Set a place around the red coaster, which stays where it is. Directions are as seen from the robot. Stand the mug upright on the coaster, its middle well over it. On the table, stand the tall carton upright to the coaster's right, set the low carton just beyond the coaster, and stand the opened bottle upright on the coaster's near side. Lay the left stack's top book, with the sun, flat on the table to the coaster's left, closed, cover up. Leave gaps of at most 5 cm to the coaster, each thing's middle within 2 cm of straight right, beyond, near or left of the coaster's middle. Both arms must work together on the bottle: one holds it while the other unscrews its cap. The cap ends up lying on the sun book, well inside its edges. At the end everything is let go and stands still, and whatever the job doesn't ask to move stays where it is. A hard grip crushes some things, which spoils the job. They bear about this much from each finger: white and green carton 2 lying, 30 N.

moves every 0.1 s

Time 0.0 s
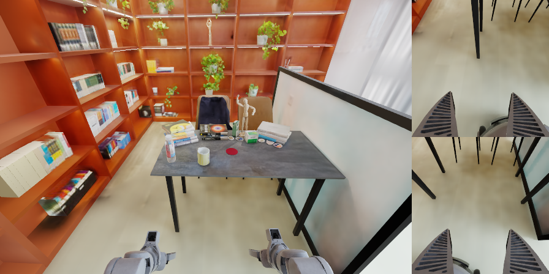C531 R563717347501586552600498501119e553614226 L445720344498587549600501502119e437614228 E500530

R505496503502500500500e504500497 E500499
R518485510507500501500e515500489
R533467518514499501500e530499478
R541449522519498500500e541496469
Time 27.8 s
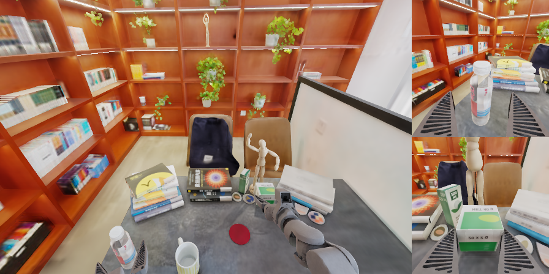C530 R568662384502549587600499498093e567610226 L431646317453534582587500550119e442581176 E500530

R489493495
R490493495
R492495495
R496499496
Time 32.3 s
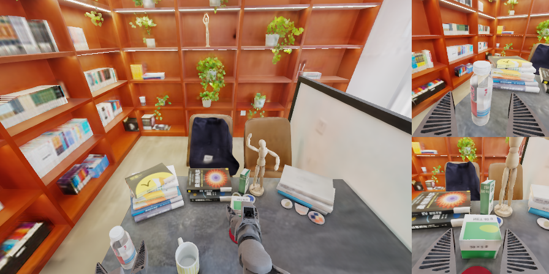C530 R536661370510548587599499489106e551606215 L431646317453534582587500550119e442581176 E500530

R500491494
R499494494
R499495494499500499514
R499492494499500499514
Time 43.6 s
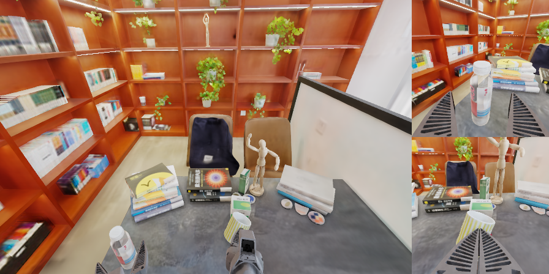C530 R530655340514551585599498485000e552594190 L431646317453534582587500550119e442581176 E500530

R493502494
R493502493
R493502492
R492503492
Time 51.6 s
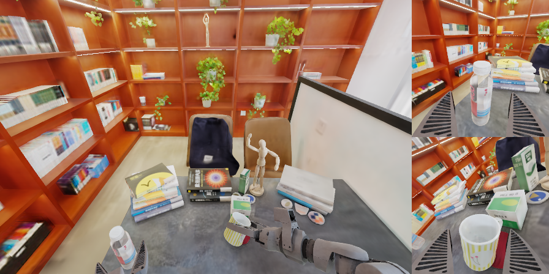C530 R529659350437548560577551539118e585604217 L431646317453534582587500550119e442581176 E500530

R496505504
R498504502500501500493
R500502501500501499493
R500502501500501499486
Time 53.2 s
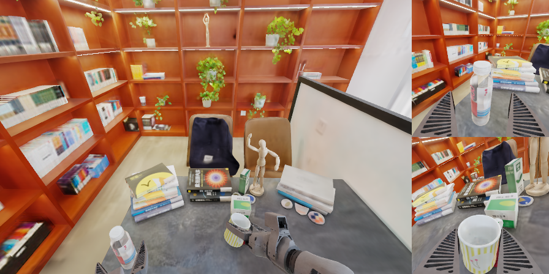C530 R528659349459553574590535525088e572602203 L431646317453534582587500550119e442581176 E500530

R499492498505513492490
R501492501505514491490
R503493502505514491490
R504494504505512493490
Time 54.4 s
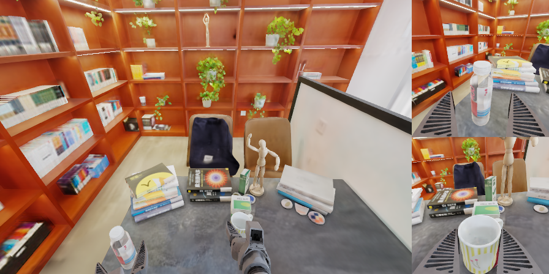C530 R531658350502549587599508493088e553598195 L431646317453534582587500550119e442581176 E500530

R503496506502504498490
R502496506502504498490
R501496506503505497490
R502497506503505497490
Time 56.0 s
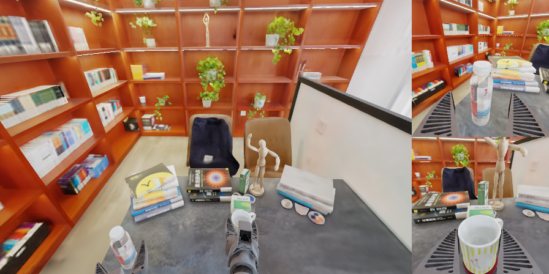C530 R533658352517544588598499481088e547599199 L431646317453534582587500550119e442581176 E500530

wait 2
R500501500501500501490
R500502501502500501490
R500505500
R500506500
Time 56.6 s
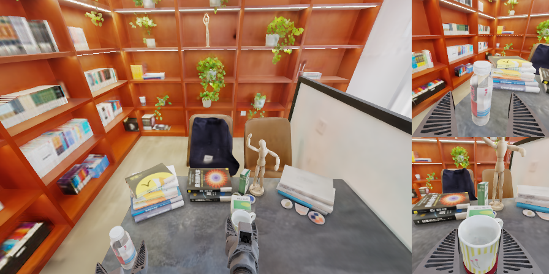C530 R533659353518542589598500480088e547599199 L431646317453534582587500550119e442581176 E500530

R500506501
R500507501
R500505500
R500504500
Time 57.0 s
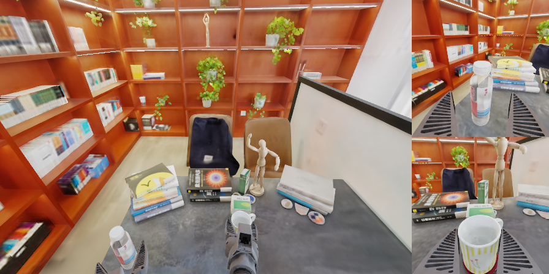C530 R533661353518542589598500481088e547599200 L431646317453534582587500550119e442581176 E500530

R500503500500500500514
R500502500500500500510
R500501500500500501506
R500502500
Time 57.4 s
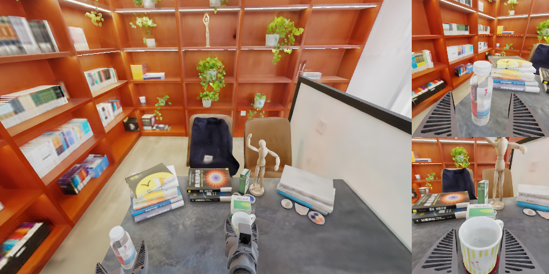C530 R533661353517542589598501480097e547599200 L431646317453534582587500550119e442581176 E500530

R500502499
R500502499
R500496499
R499490498
R499489495
R498489494
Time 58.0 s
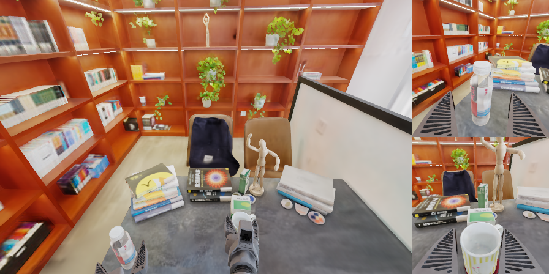C530 R532656353517542589598502480097e547598199 L431646317453534582587500550119e442581176 E500530

R500494495
R500494495
R500491494
R500489494
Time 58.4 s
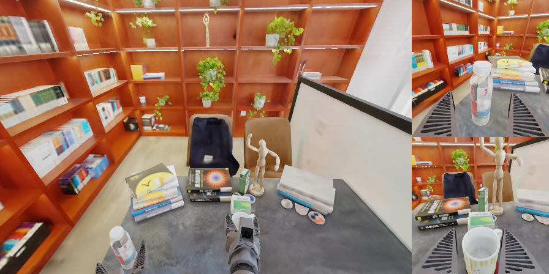C530 R532652352517542589598502480097e547597197 L431646317453534582587500550119e442581176 E500530

R500489494
R500494495
R500500496
R500503497
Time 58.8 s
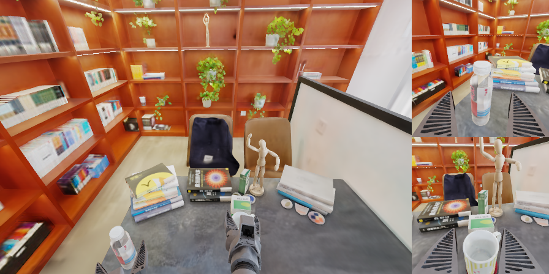C530 R532648352517542589598502480097e547597196 L431646317453534582587500550119e442581176 E500530

R500503497
R500503497
R500502498
hold
hold
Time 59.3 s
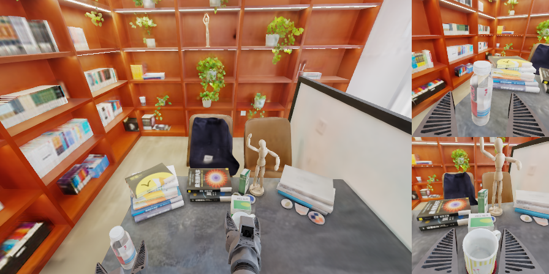C530 R532649351517542589598501481097e546597196 L431646317453534582587500550119e442581176 E500530

hold
R503501504501501499500e498502504
R509503517501504498500e493508517
R518501537503508497500e484515535
R524498554504511497500e477518552
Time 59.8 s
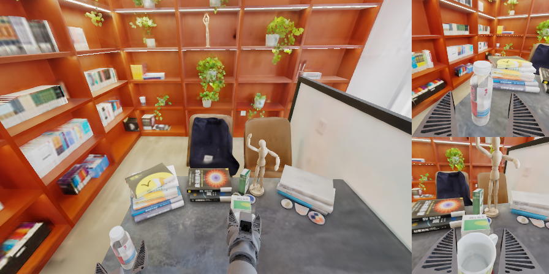C530 R537652359526541588596497473097e543600205 L431646317453534582587500550119e442581176 E500530

R524494565505514498500e473517564
R520487571506515499500e470512573
R512481572506514500500e470504576
R504475568505512501500e471495574
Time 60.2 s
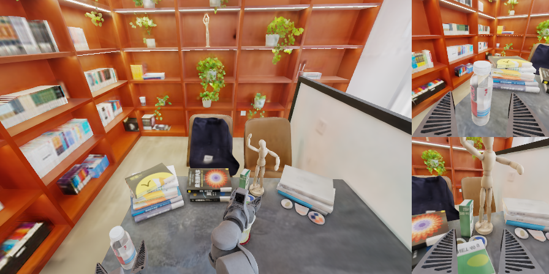C530 R546651384544536582589495454097e532603231 L431646317453534582587500550119e442581176 E500530

R497470561504510502500e473488568
R491469551504508503500e477484557
R489472539503505503500e482484543
R491480525503503502500e489489527
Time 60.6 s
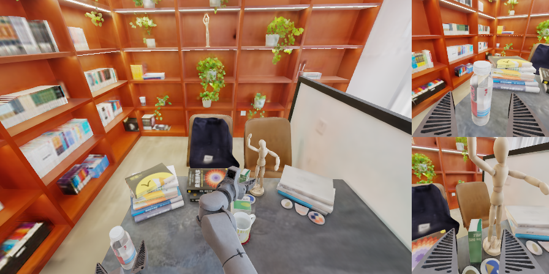C530 R544642400551535579584498446097e524599251 L431646317453534582587500550119e442581176 E500530

R496489512e495494513
R499494506
R500496503
R500496503
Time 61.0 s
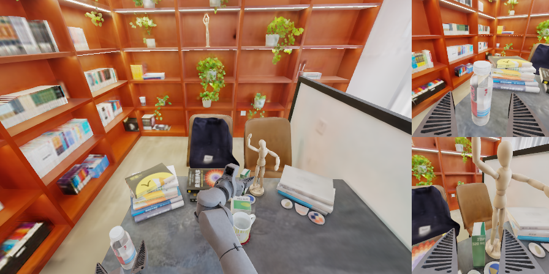C530 R543641402552534578584499445097e523598254 L431646317453534582587500550119e442581176 E500530

R501496503
R501496503
R500497502
R499498501
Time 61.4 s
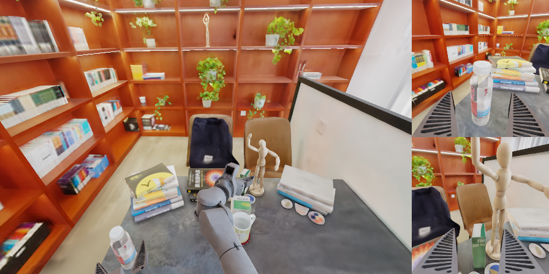C530 R543640402552534578583500445097e523598254 L431646317453534582587500550119e442581176 E500530

hold
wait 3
R501503501500499500491
R501506502499499500491
R503509502499499500483
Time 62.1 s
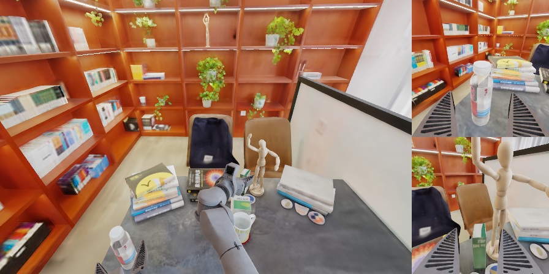C530 R543641403551534579584500446084e523598254 L431646317453534582587500550119e442581176 E500530

R501510502500499500483e508505503
R502513501500500500488e509505505
R503514501
R502515501
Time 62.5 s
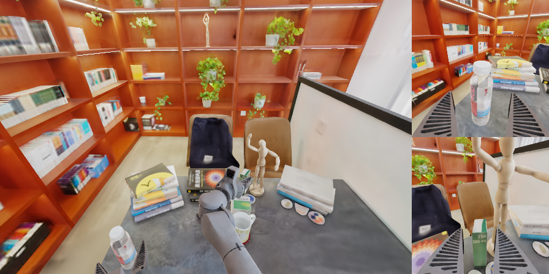C530 R543646404551534579584500446068e526599256 L431646317453534582587500550119e442581176 E500530

R501516501
R502516501
R501513501
R503512503
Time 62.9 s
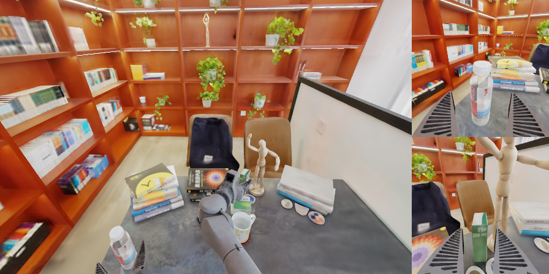C530 R544651404551534579584500446068e526598258 L431646317453534582587500550119e442581176 E500530

R504512505
R505510506
R505508506
R504506505e507502507
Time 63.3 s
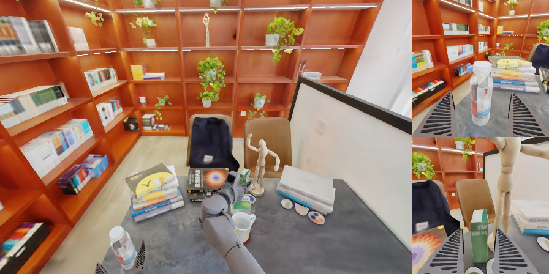C530 R545655406551534579584500446068e527598261 L431646317453534582587500550119e442581176 E500530

R503505504e507502506
R504501502500500500491
R502501500500500500491
R500502499499500500483
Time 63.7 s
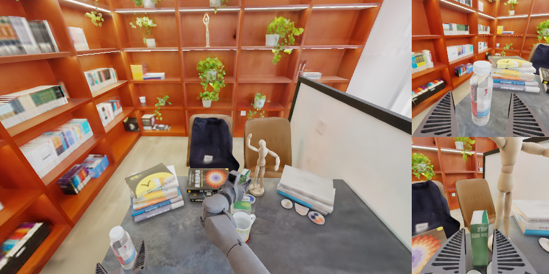C530 R546655408551534579584500446055e528598263 L431646317453534582587500550119e442581176 E500530

R500504498499500500483
R500503499499500500483
R500503499499500500483
R500503499499500500483
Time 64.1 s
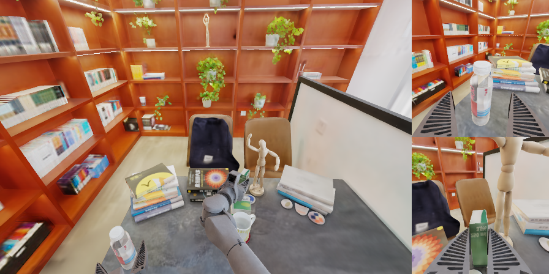C530 R546655408551534579584501446037e528598263 L431646317453534582587500550119e442581176 E500530

R500502499499500500483
R500502499500500500491
R500502499500500500491
R500498499500500500491
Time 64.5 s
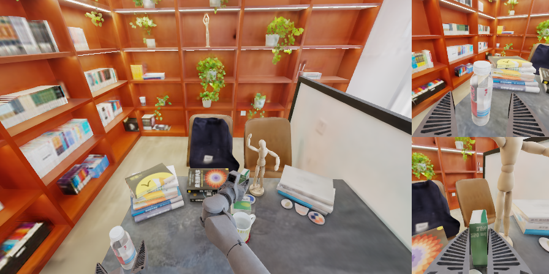C530 R546655408551534579584500446037e528599262 L431646317453534582587500550119e442581176 E500530

R500494499
R501491498
R501490497
R502490493
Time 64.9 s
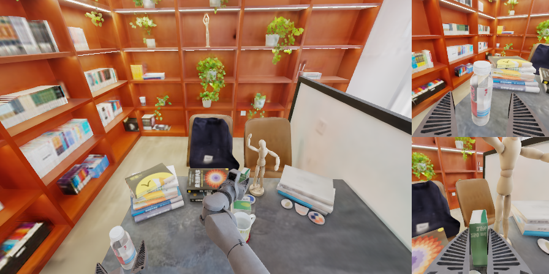C530 R546653407550535579584500446037e528599261 L431646317453534582587500550119e442581176 E500530

R502488490
R503488489
R503488489
R504488489
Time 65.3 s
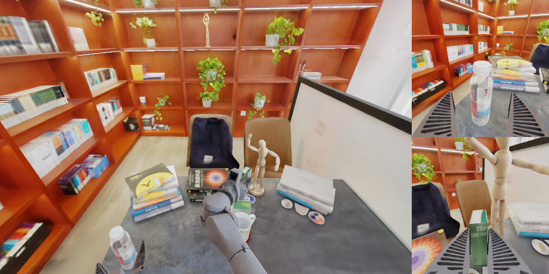C530 R546648403550535579584501446037e529601255 L431646317453534582587500550119e442581176 E500530

R504489489
R504489489
R503488489
R503488489
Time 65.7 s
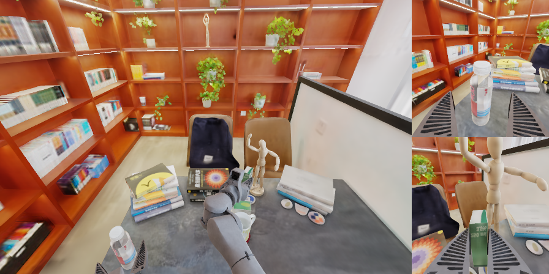C530 R547644399550535579584501446037e529602250 L431646317453534582587500550119e442581176 E500530

R504488489
R504488488
R504488489
R503493493e495498492
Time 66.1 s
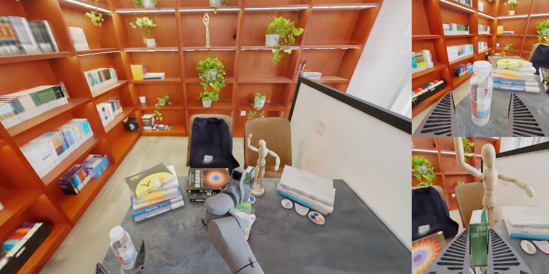C530 R548640395550535579584500446037e530603246 L431646317453534582587500550119e442581176 E500530

R503497497e494497496
hold
R501498500
R501497500
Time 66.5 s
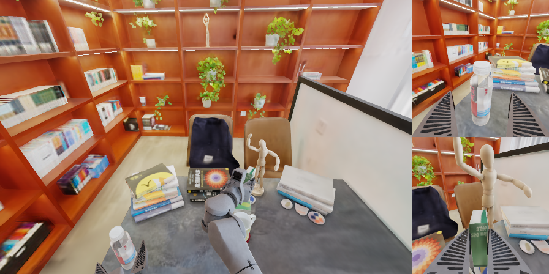C530 R548640394550535579584500446037e529602245 L431646317453534582587500550119e442581176 E500530

R501497501
R501498501
hold
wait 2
R503501498e503502498
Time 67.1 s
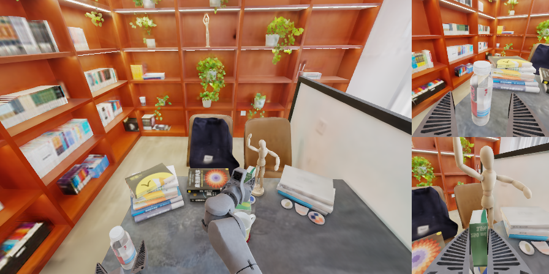C530 R548639395551534579584500446037e529603244 L431646317453534582587500550119e442581176 E500530

R511504493501499499490e511506492
R520510486502498498490e522512483
R526514479503497497490e534515475
R529515473503496496490e545516467
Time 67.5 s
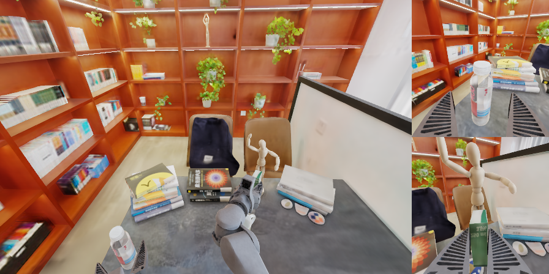C530 R556643389549530582586500449037e539607236 L431646317453534582587500550119e442581176 E500530

R528514467503493496490e554513461
R524512462503491497490e561507455
R516511457502488497490e565499453
R506510455500486498490e567490453
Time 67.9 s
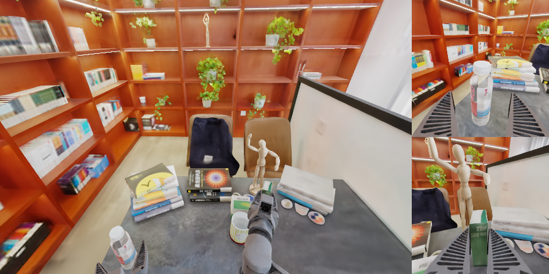C530 R564647374538526589592499461037e562608220 L431646317453534582587500550119e442581176 E500530

R497510452499485500490e567482457
R489509451498485501490e564476463
R484508452496485502490e559472470
R482507455496486503490e552470476
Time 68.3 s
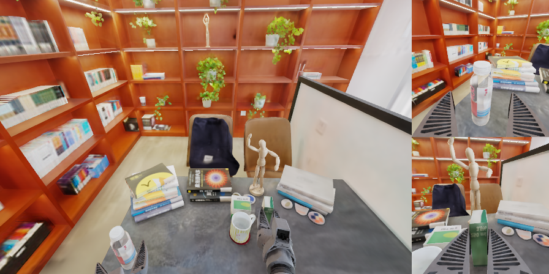C530 R559649355518529594598501481037e586600206 L431646317453534582587500550119e442581176 E500530

R482506460496488503490e542472483
R486506468496491502490e531478489
R491504480497495501490e519486494
R496503491e508494498
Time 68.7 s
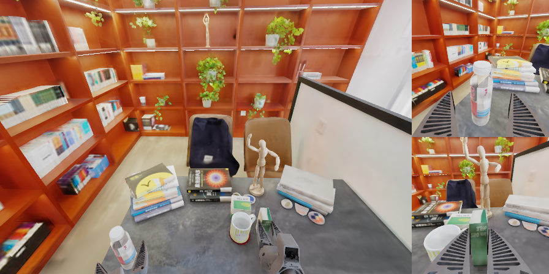C530 R553651345507533594600503491037e597592201 L431646317453534582587500550119e442581176 E500530

R500501497
R501501498
R501501499
R501501499
R501501499
hold
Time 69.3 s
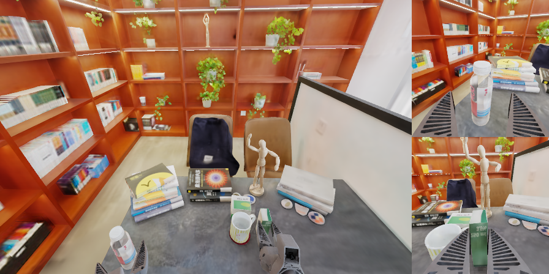C530 R553651344507534594600503491037e597592201 L431646317453534582587500550119e442581176 E500530

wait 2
R502505500498502501490
R502509501497504501490
R501509502498503500490e480507492
R501507503e480505490
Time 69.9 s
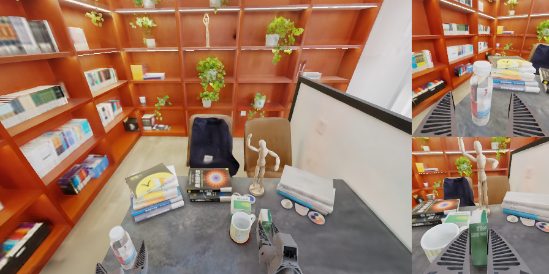C530 R554653345510536593599504487037e593594200 L431646317453534582587500550119e442581176 E500530

R500508499
R499508498
R500505500
R500505500e488501493
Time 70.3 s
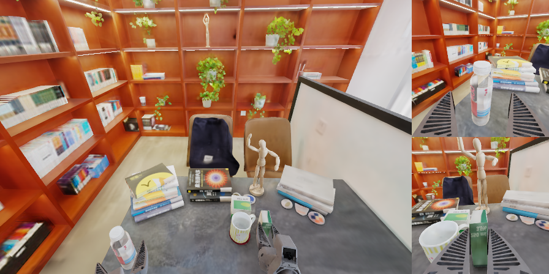C530 R554655345510536593599504487037e590594199 L431646317453534582587500550119e442581176 E500530

R499505500499499499514e488501493
R499505497499500500514
R500504498499500500510
R500502499
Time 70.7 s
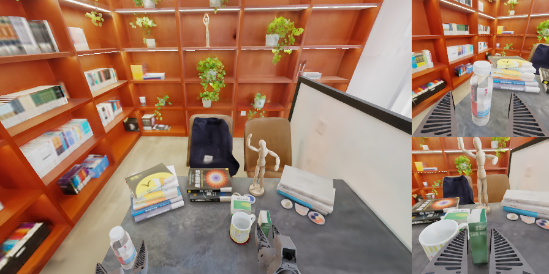C530 R554655345510536593599504487049e588594197 L431646317453534582587500550119e442581176 E500530

hold
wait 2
R500498495
R499495489
R499494486
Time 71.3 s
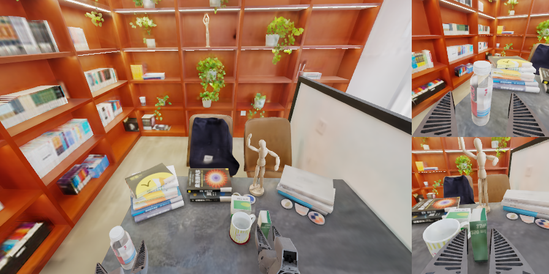C530 R553655342510537592599504488049e588593195 L431646317453534582587500550119e442581176 E500530

R500494486
R500496491e492494488
R498496491e489495486
R496497487
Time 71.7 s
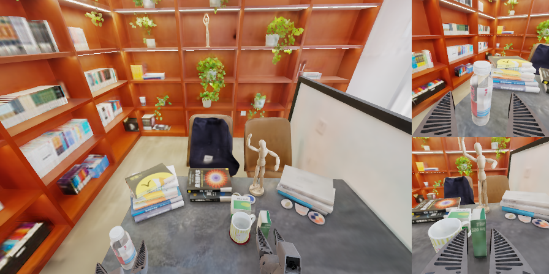C530 R553652338510536593599504488049e587590191 L431646317453534582587500550119e442581176 E500530

R495496487
R494496489501492500500
R493496490503484500500
R494496489503481500500e539475500
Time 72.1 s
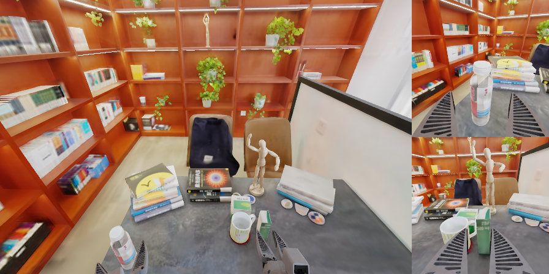C530 R550650335497534594600504502049e595584189 L431646317453534582587500550119e442581176 E500530

R494498487503481501500e536475503
R493499487503481501500
R494499488503481500500
R494498488503481500500
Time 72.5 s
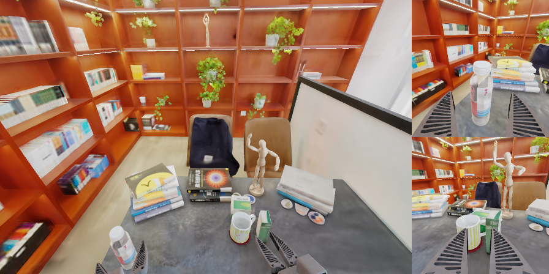C530 R547649330470529591595504530049e608576193 L431646317453534582587500550119e442581176 E500530

R494497489503481500500
R494496490503481500500
R495496491503482501500
R498497495502489500500
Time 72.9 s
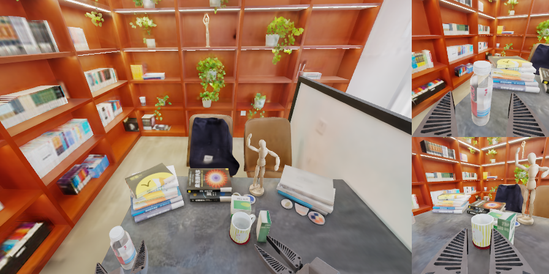C530 R545648326448526581585503553049e616571199 L431646317453534582587500550119e442581176 E500530

R499495498503491500500
R496494496503488501500
R498495498503489500500
R498495499503489500500
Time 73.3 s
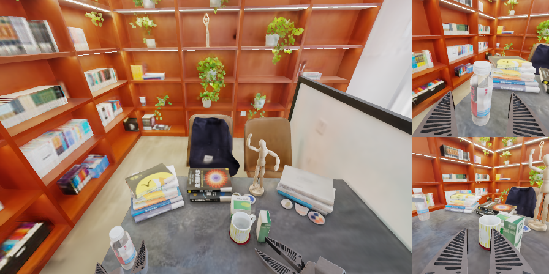C530 R543648323436524573575502566049e619570204 L431646317453534582587500550119e442581176 E500530

R497494499503489501500
R498494500503490501500
R499494501503492500500
R498493500502497500500
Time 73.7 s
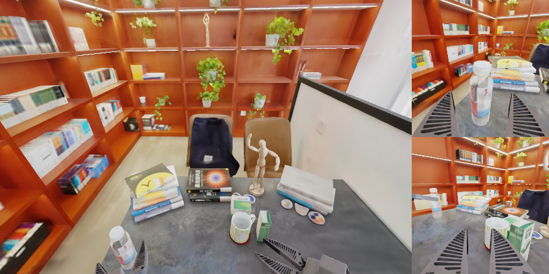C530 R542646321427522564566500575049e621571208 L431646317453534582587500550119e442581176 E500530

R496491497
R496490494501500501529
R496490493501499500529
R498493497501500500514
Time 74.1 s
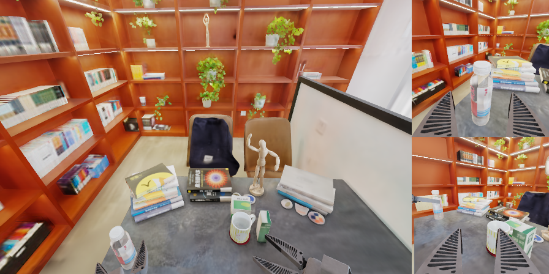C530 R541643320426521564566500575076e622569208 L431646317453534582587500550119e442581176 E500530

R498497498
R499497500
R500497500
R500498500
